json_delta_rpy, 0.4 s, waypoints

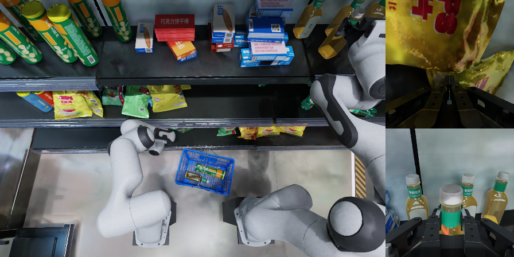R 591 -499 600, 95 -19 -27, -19 -98 2, 24. L 638 227 -329, 87 -20 -45, 45 -6 89, 1. Camera 0 45 1150, 36 0 -93, -1 -100 0

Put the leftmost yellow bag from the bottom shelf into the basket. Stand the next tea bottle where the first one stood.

{"right": {"position": {"x": -3.2, "y": 0.7, "z": -22.6}, "rotation": {"roll": 1.3, "pitch": -0.7, "yaw": -0.1}, "grip": 0.06}, "left": {"position": {"x": -14.5, "y": 44.7, "z": -10.8}, "rotation": {"roll": 0.3, "pitch": 1.1, "yaw": 0.1}, "grip": 0.00}}
